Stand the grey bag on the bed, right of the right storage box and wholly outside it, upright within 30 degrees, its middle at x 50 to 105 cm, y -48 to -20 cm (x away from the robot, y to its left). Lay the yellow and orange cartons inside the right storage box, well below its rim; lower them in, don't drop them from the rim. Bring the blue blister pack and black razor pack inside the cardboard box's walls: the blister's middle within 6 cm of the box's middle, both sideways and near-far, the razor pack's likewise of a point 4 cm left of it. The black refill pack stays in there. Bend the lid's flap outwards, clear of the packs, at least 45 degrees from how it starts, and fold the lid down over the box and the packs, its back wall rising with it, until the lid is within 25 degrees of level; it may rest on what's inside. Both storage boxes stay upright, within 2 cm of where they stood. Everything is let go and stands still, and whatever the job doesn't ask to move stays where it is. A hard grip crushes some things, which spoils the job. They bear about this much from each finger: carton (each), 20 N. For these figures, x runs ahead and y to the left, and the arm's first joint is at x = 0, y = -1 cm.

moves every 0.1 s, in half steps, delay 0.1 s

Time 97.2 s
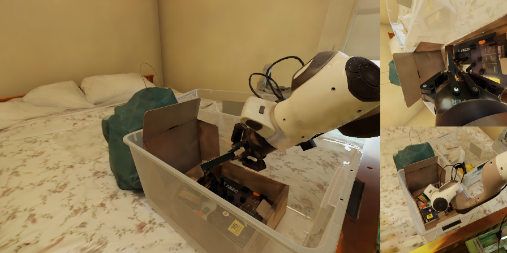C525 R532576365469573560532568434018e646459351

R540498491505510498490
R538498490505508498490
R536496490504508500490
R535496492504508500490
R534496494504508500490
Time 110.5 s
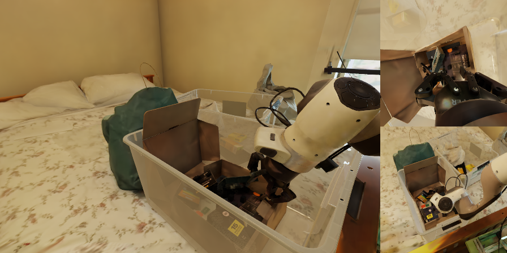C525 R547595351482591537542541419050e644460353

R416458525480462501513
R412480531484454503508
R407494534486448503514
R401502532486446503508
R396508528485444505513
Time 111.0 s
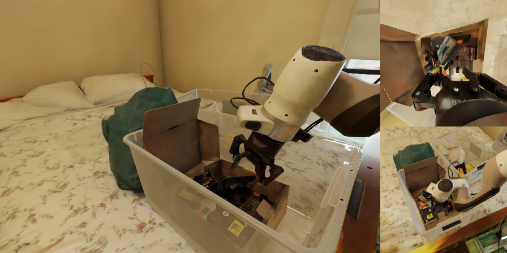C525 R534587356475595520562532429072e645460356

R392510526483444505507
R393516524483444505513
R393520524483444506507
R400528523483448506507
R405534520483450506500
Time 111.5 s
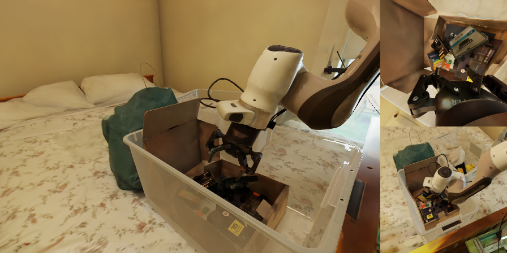C525 R521588360468595504582529452087e639465367

R412542519483454506500
R415548516483454506500
R420552515483456506500
R424556517483456505500
R432554517484462503500
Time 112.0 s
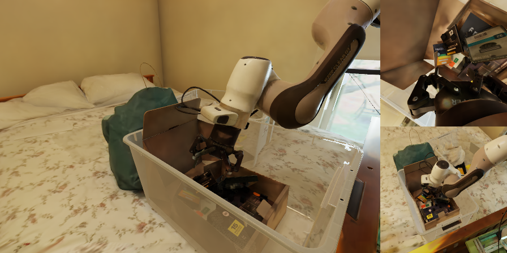C525 R511594362466593488592530475089e632475381

R439550516487468501500
R450542515489476502500
R458536514491480501500
R469526514494488500500
R477520515496492499500
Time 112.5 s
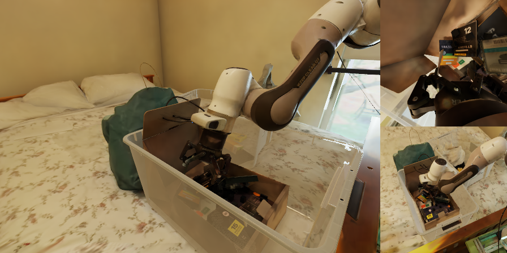C525 R505599362467592477594531487089e628484391

R484516515
R487516517
R489516517
R489516519
R489516517
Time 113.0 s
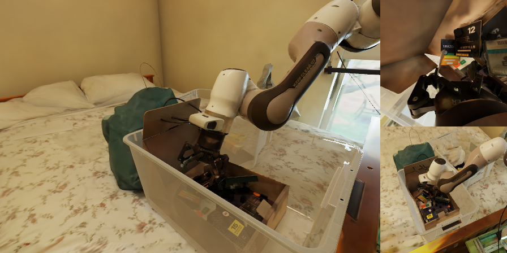C525 R504599363467592476595531489089e627486392

R491514512
R493510506
R497504501
R500500500
hold
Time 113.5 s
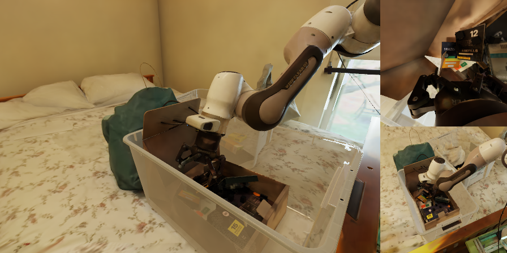C525 R502601364468591475595530489089e626489394

hold
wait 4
R503498503
R503498503
R503498503
R503498503
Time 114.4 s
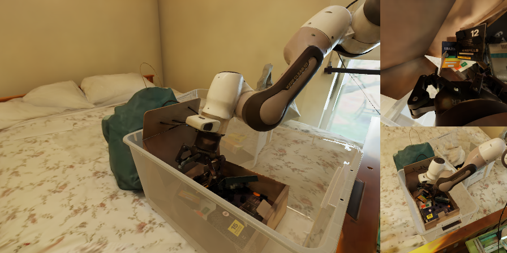C525 R502601364468591475595530489089e626489394

R503498503
R504500501
R504502501
R504504500
R504504500
R503508499501502498500
R501514498
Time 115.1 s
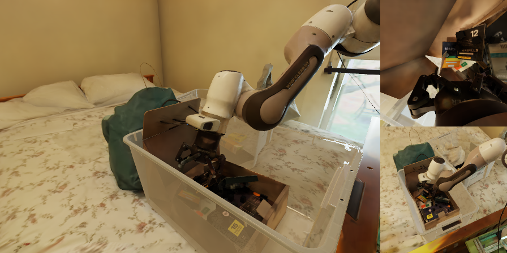C525 R502601364468592476595530489089e626489393

R497518497
R492518497
R489518496498502499500
R488512498
R484514498
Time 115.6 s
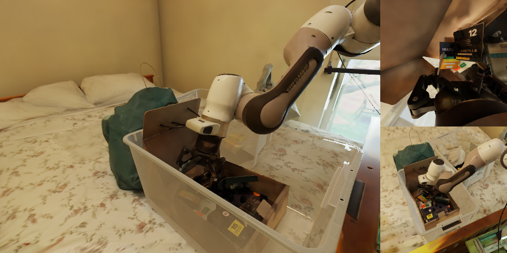C525 R503604363470593477595528488089e624489392

R480516497
R478520496
R475524493497502503500
R473524492496502505500
R471526491494502504500
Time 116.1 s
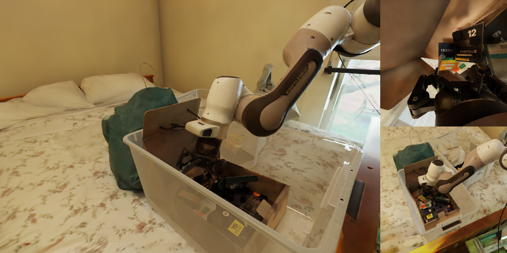C525 R503605363471593478596527488089e624489392

R469526491493502506500
R467528490493502506500
R467530490493502506500
R467528490493500506500
R467528490493500506500
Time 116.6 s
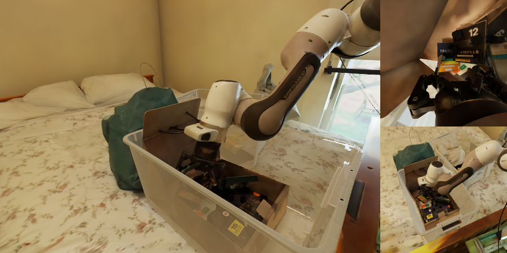C525 R503609363472593478596526487089e622491391

R466528489495500507500
R466530489495500507500
R466530488495502509500
R468528488493502508500
R470528489493502506500
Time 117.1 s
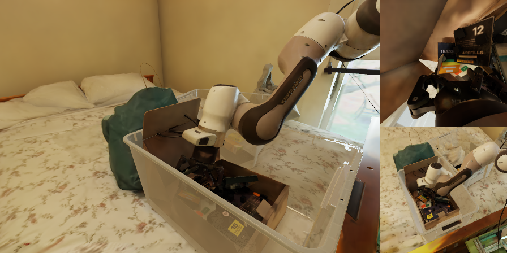C525 R501611362471593478596527487089e620493391

R469530491493500506500
R467530490493500506500
R468532488493500506500
R468530488493500506500
R472526490495500507500
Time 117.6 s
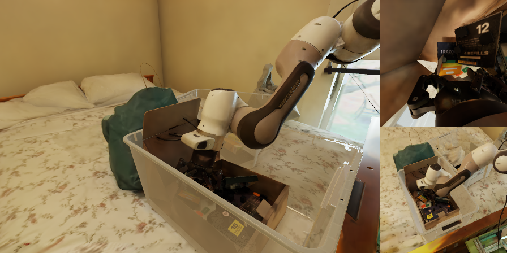C525 R500614361472593478596526487089e618495391

R473520492495502507500
R475518493495502507500
R475516493493502506500
R477514494493500506500
R479514494493500506500
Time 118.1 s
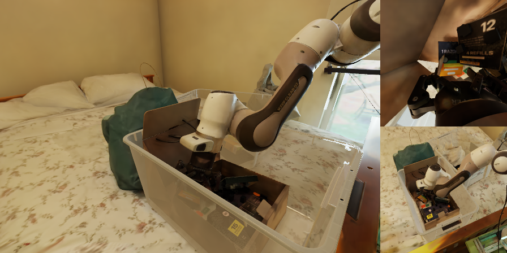C525 R499615361470593478595527487089e617497391

R484512496
R491506497
R495500496
R499494497
R501492496
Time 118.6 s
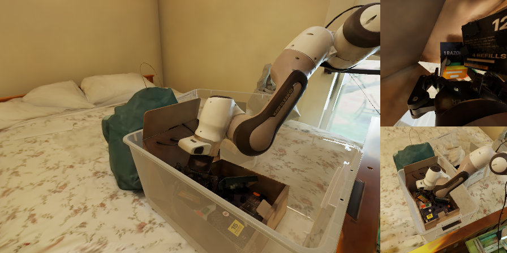C525 R497618360468592476595529486089e616500392

R503492497
R504496500
R506498502
R508498503
R508498503
R508498503
R508498503
R508498503
R506498500
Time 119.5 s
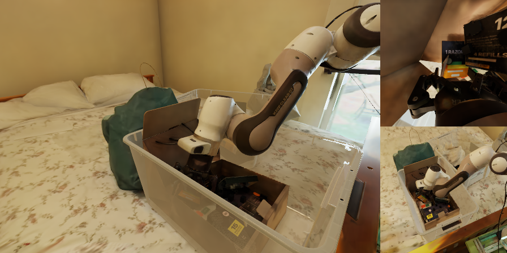C525 R496617360468591475595530486089e616500392

R507498498
R507498498
R507498498
R506498500
R506498500
R504498501
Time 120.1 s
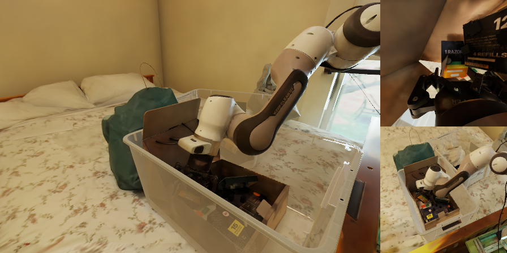C525 R497617360468591475595529486089e616500392

hold
hold
hold
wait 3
R501504498500500500492
R503508499500500500492
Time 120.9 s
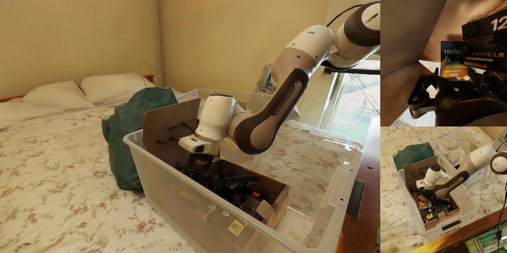C525 R497617360468592475595529487086e616499392

R503508499500500500460
R503506499499500502460
R499504502499500502460
R499506502499500502460
R499504502499500502460
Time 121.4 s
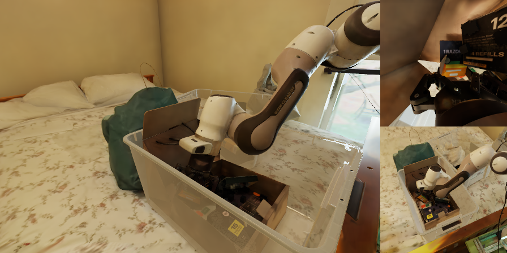C525 R498617360469592475595529487076e616499392

R498504499
R498504499
R498504499
R498504499
R501498498500500500490
R501492496499500497490
R504488495498500495490
R504488495
